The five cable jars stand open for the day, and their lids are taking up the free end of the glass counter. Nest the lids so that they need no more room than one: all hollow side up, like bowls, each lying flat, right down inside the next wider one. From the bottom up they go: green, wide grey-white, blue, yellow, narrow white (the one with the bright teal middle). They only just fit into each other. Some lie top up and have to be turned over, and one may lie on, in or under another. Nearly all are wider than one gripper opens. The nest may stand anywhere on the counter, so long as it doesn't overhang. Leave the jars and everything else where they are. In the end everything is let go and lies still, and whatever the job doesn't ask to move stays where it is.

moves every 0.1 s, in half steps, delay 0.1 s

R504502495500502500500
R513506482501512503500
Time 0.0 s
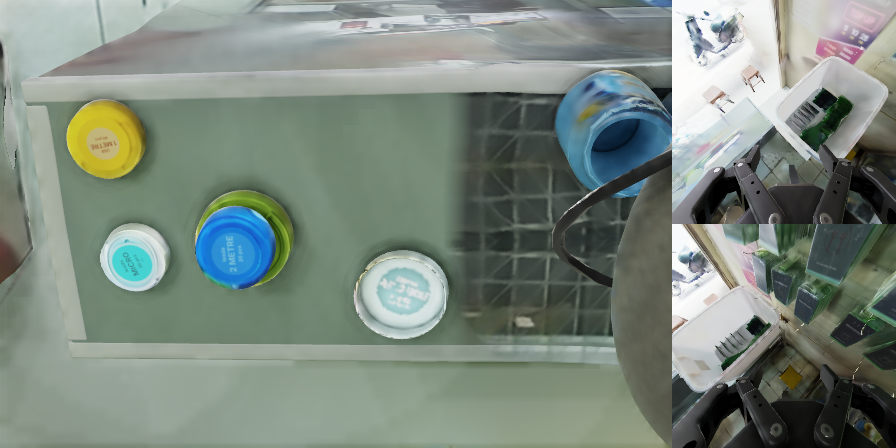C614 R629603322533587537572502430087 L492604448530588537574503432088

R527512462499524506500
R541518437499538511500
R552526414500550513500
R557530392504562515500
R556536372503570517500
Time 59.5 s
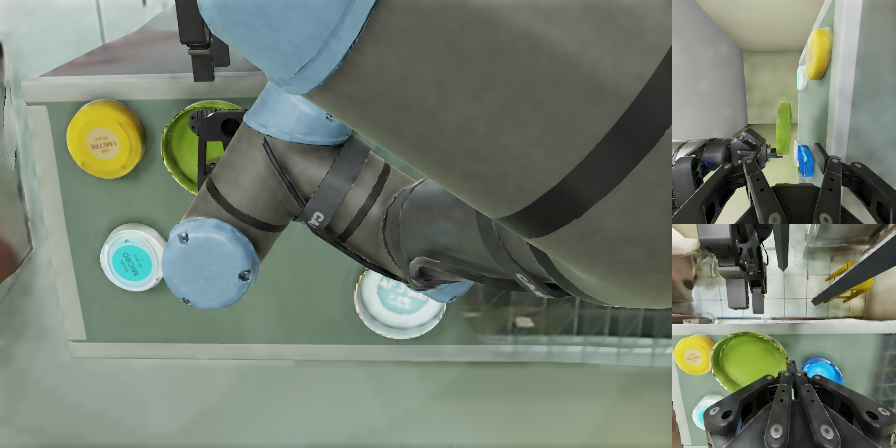C614 R458722177500600500600500504001 L442725196504500400501600500074

L500504509
L498504508
R500498500 L498506508
L499506506
L500504504
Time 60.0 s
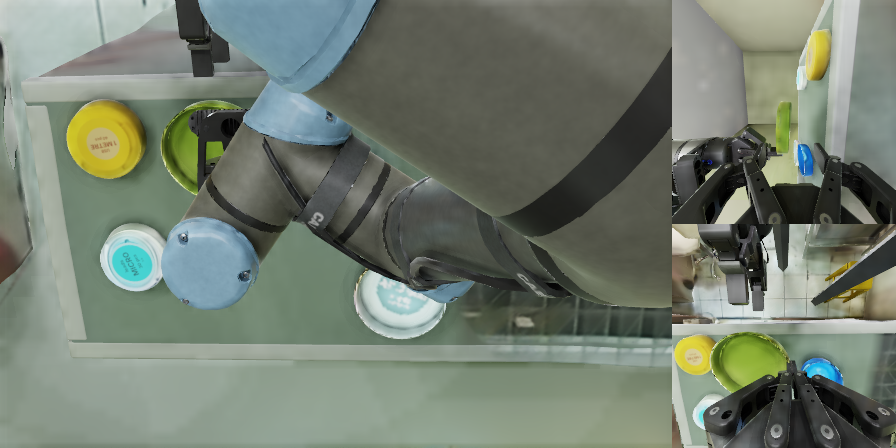C614 R458722177500600500600500504001 L442725197504500400501600500074

L501504503
L501504503
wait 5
R493510472
R482530421
R480542398
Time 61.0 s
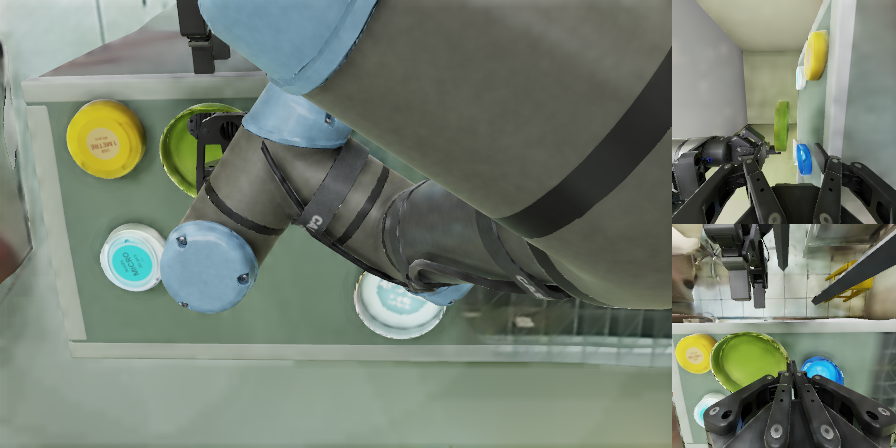C614 R457722174500600500600500504001 L442726198504500400501600500074

R489532433
R500514482
R503504504
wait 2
R500514500
R500526500
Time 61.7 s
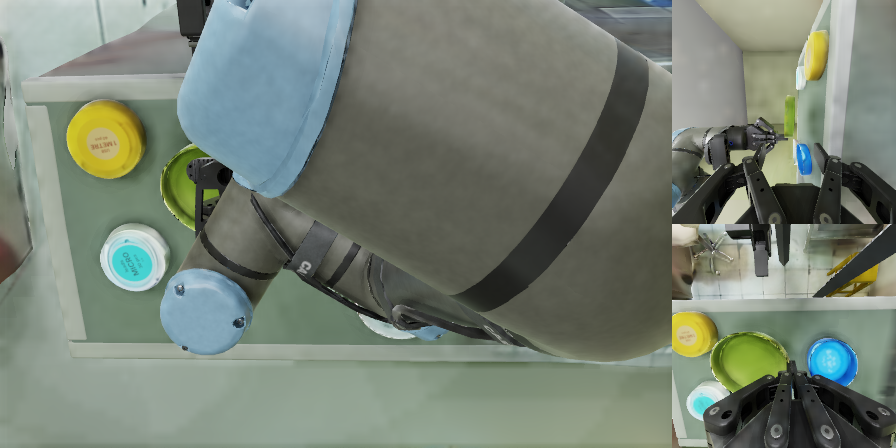C614 R455727164500600500600500504001 L442726198504500400501600500074

R500534500
R500530500
R501528503
R501526503
R501518503
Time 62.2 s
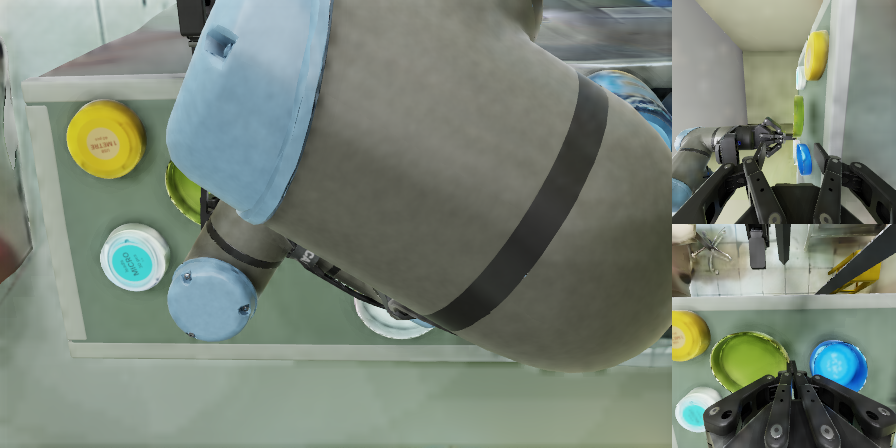C614 R455734164500600500600500504001 L442726198504500400501600500074

R500514500
R500512500
R500512500
R500508500
R500504500500500500523
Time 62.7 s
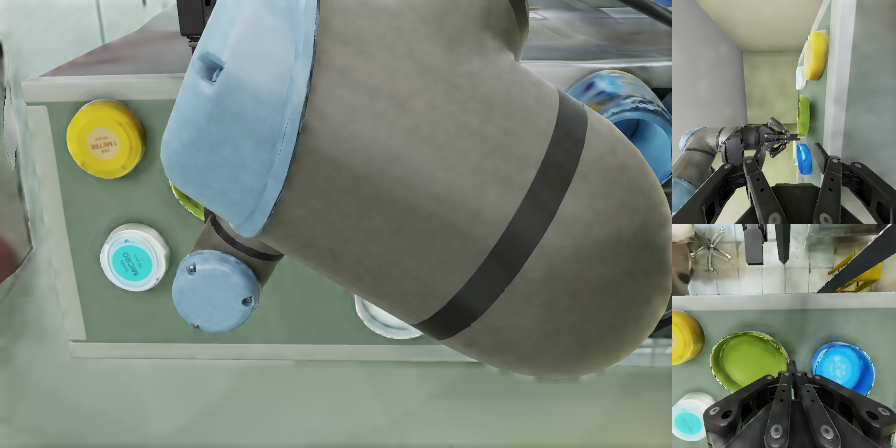C614 R455736164500600500600500504001 L442726198504500400501600500074

R500502500500500500523
R500502500500500500522
R500502500500500500509
hold
hold
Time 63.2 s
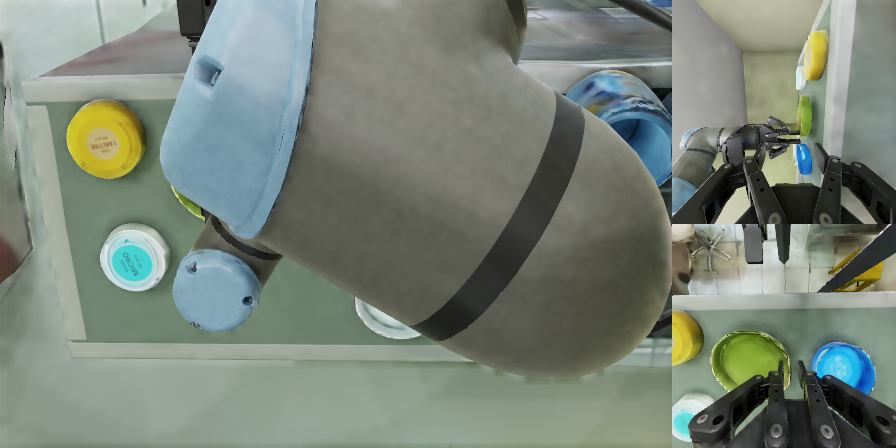C614 R455736164500600500600500504024 L442726198504500400501600500074

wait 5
R500488500
R500476500
R500464500
R500462500
R500466500
R500480500
R500492500
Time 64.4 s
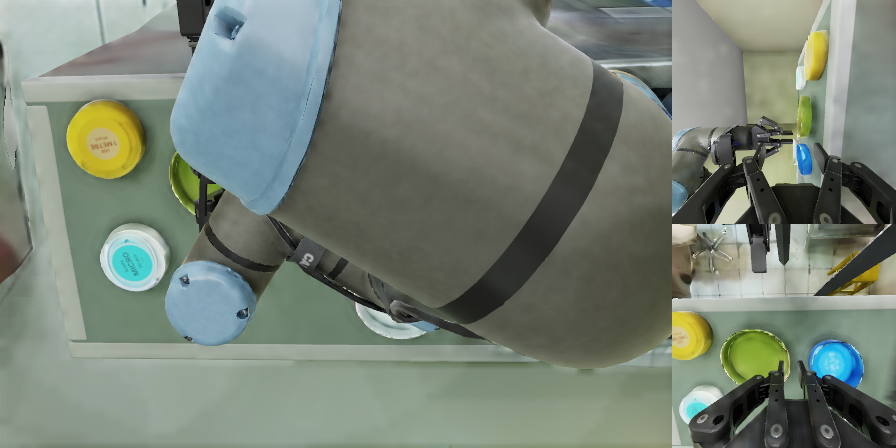C614 R455730164500600500600500504024 L442726198504500400501600500074

hold
hold
R518498475
R571500419
R648502349
R719506311
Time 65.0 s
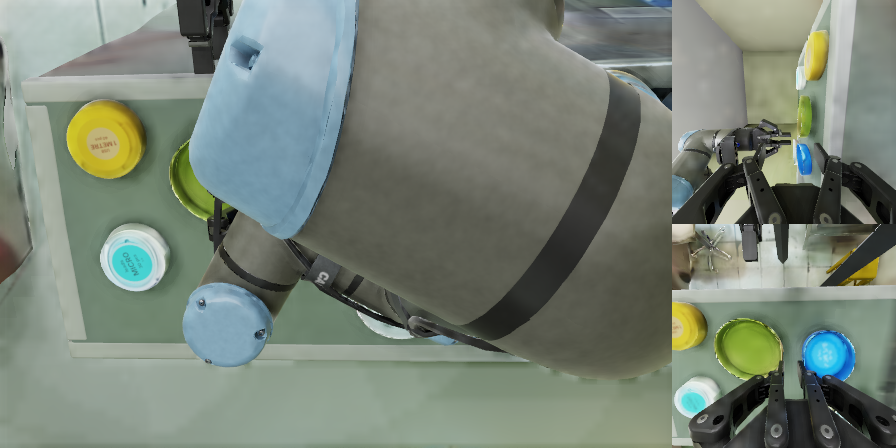C614 R462729156500600500600500504024 L442726198504500400501600500074

R659506374
R669506389
R666506410
R678506407
R586504463
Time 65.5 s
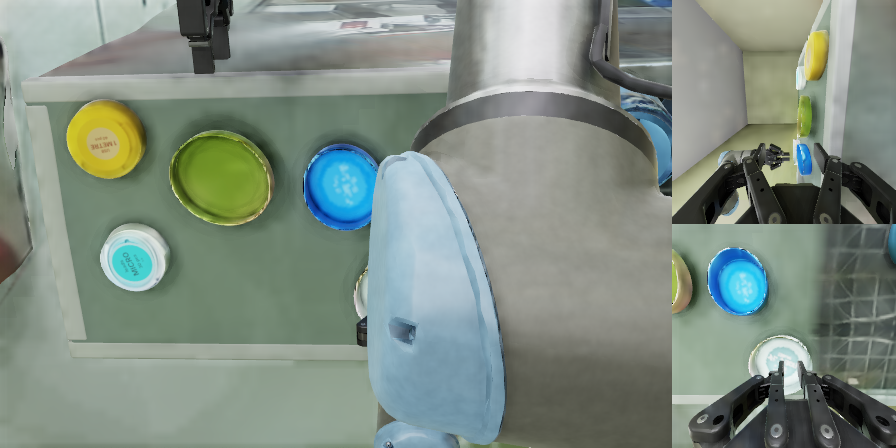C614 R504730126500600500600500504024 L442726198504500400501600500074

R522502491
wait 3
R498512504
R497524505
R497526505
R497528505
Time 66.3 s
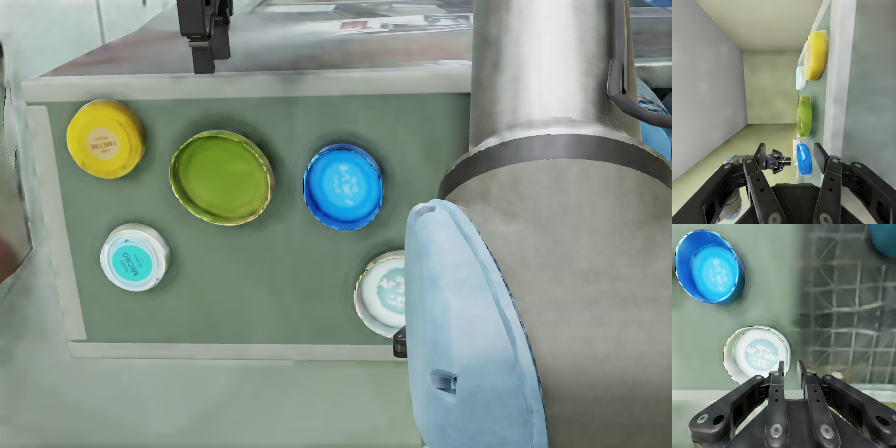C614 R511733123500600500600500504024 L442726198504500400501600500074

R498530504
R499534502
R497520501500500500476
R498508499500500500476
R498500499500500500478
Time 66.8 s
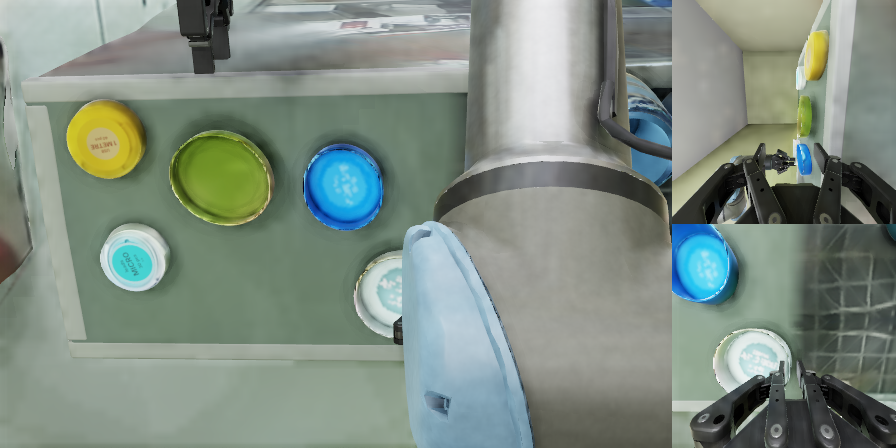C614 R510738123500600500600500504014 L442726198504500400501600500074

R500500500500500500494
hold
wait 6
R500488500
R500476500
R500466500
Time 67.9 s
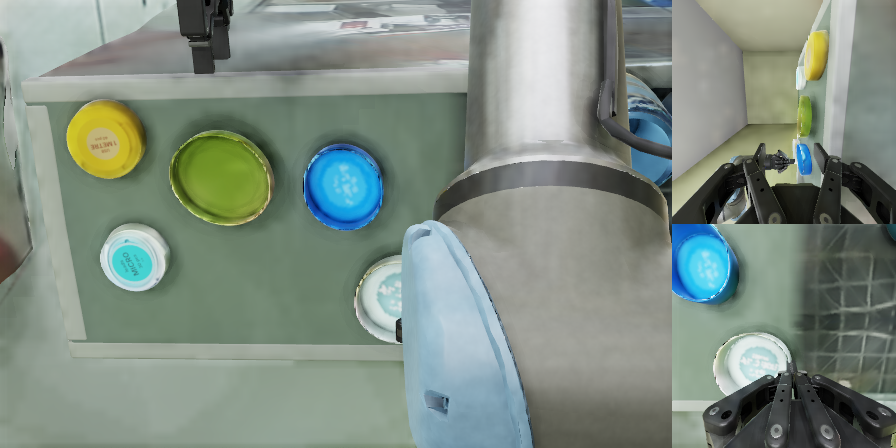C614 R510738124500600500600500504002 L442726198504500400501600500074

R501464498
R501470498
R501468498
R499468497
R499462497
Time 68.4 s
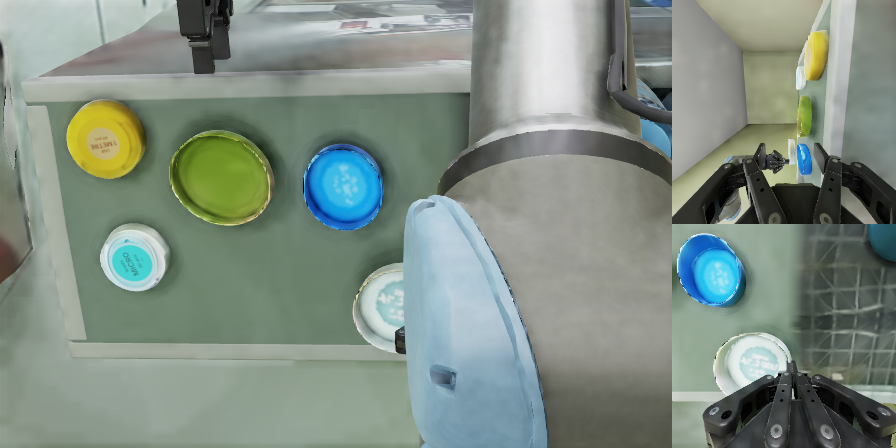C614 R510730124500600501600500504002 L442726198504500400501600500074

R499462497
R501468498
R499480497
R499492497
R499496497
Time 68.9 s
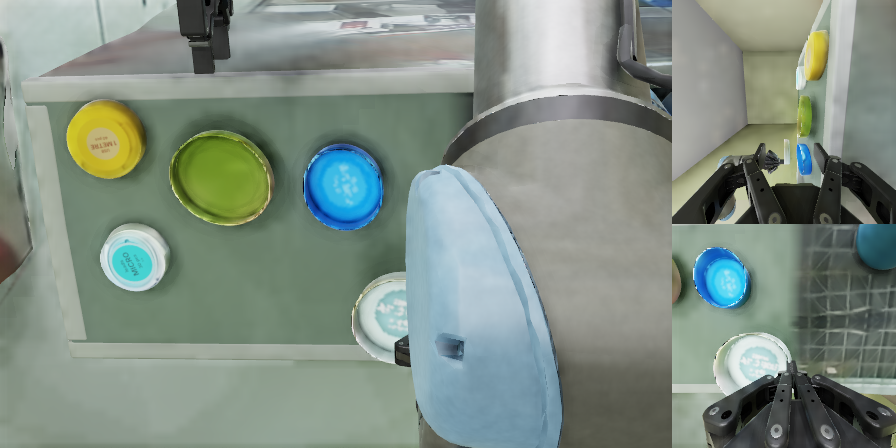C614 R510725124500600501600500504002 L442726198504500400501600500074

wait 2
R481498507498500499498
R434498527493500497498
R371500559486500493498
R319498594479500492498
R295496625474500494498
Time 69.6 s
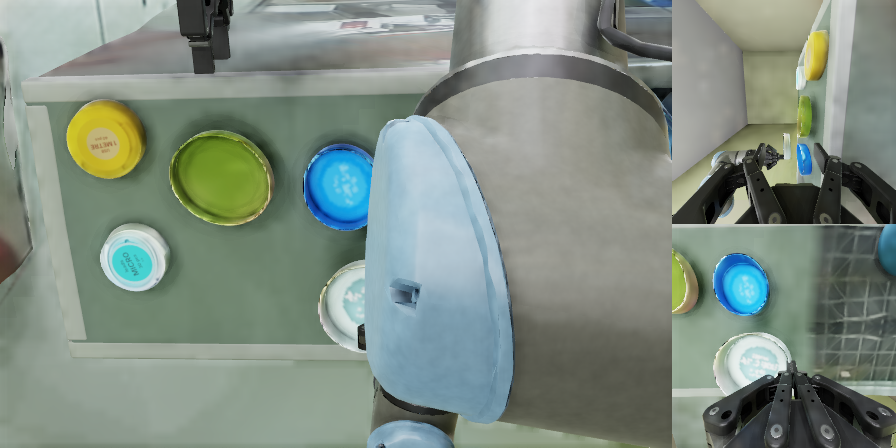C614 R496725130502600495600498504002 L442726198504500400501600500074

R299490646472500498498
R323488651474500503498
R363488632480500506498
R415492592486500507498
R462496544492500503498
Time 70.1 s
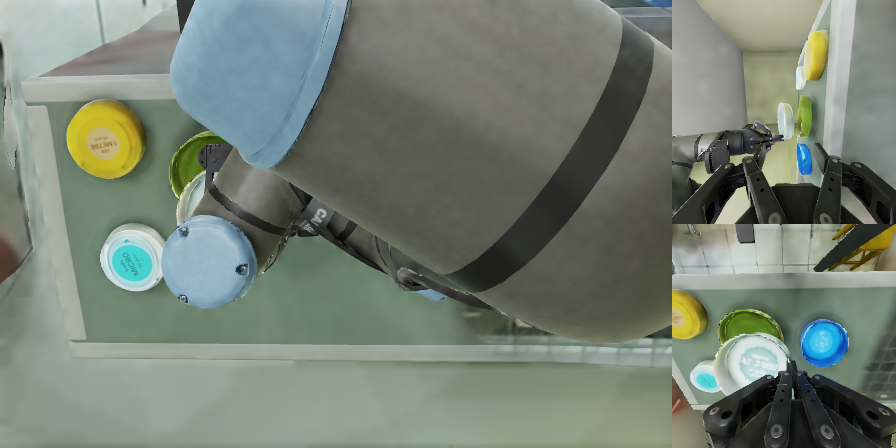C614 R457723160502597477600499504002 L442726198504500400501600500074

R492498512
hold
hold
hold
R500508500
R500518500
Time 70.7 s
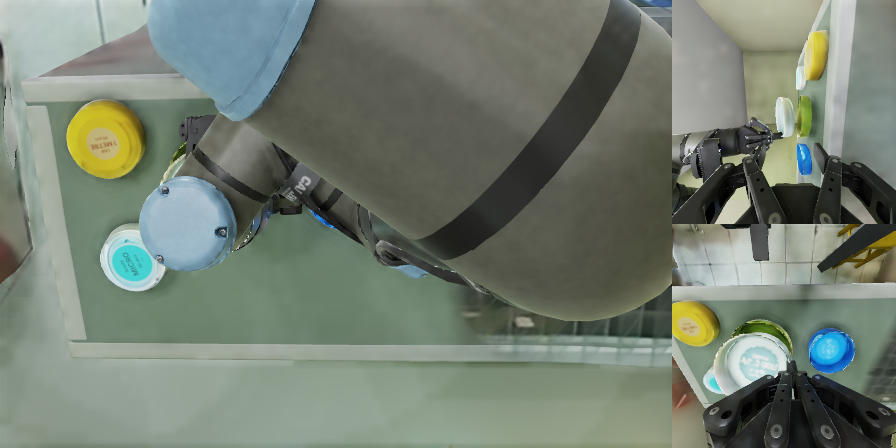C614 R454723163501597474600500504002 L442726198504500400501600500074

R502530501
R502536501
R502530501
R501520507
R499510511
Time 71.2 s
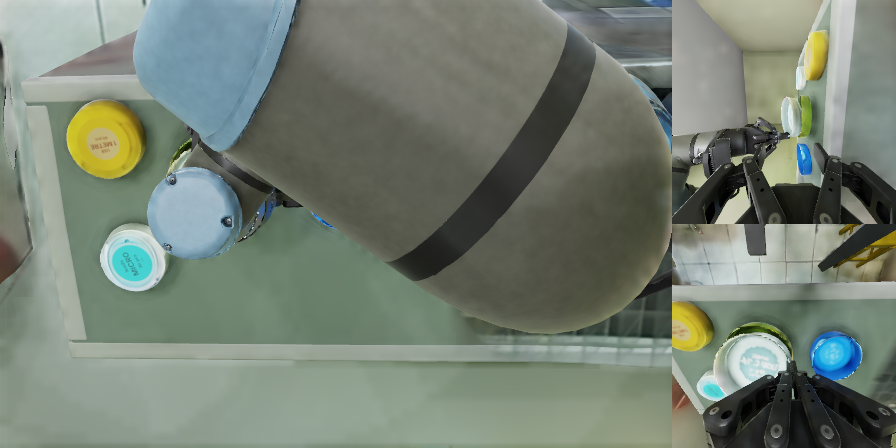C614 R454728163501597474600500504002 L442726198504500400501600500074

R500506518
R500504520
R502508510515500501498
R499510497530500501498
R501514489541500502498
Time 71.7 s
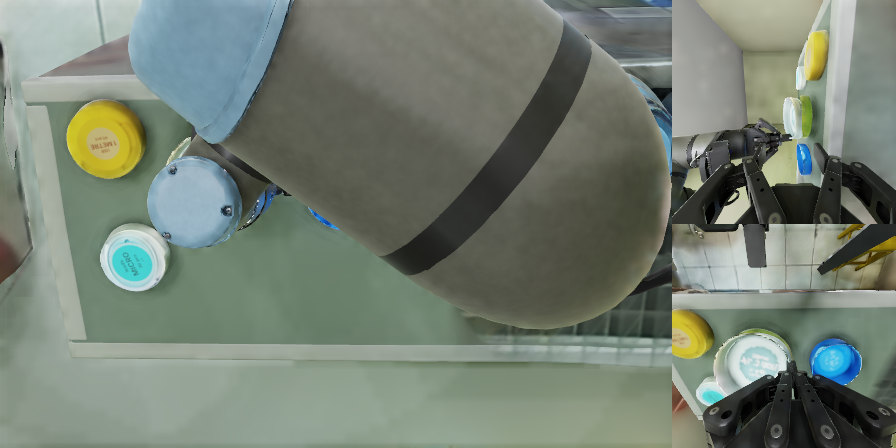C614 R454730166501598479600500504002 L442726198504500400501600500074

R500514491541500502498
R501510494526500501498
R501514498513500500498
R501516503
R500518500
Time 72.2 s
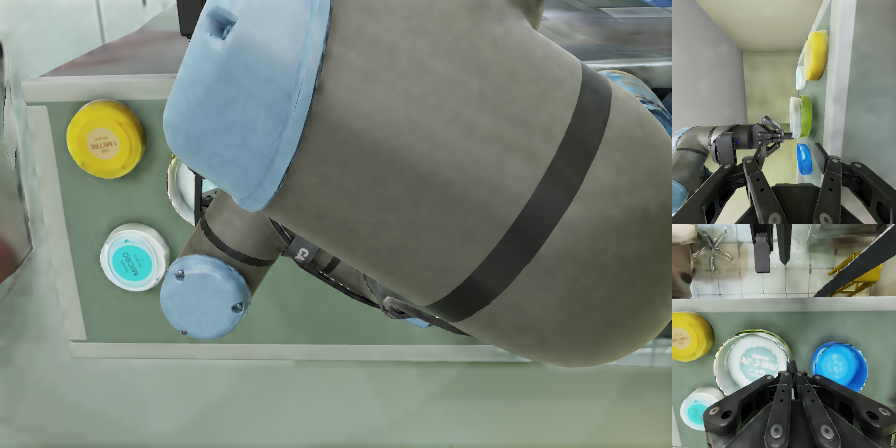C614 R454732165500600500600500504002 L442726198504500400501600500074

R500510500
R500506500
R500502500500500500522
R500502500500500500522
R500502500500500500521
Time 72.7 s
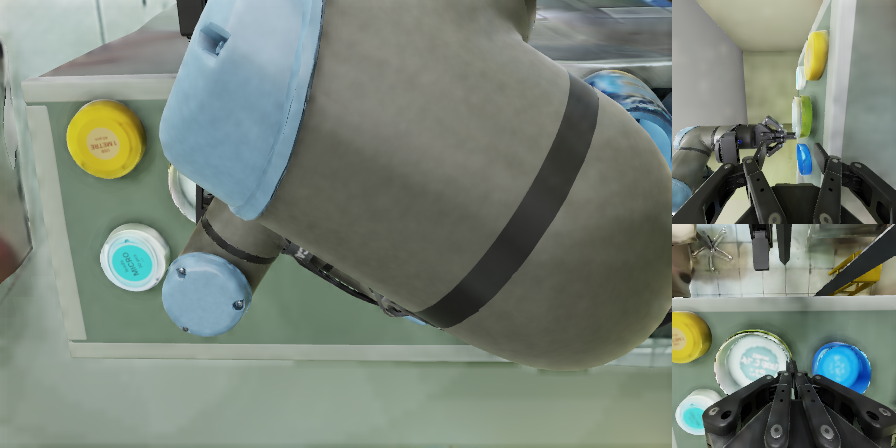C614 R454733165500600500600500504015 L442726198504500400501600500074

R501502503500500500509
R501502503
hold
hold
hold
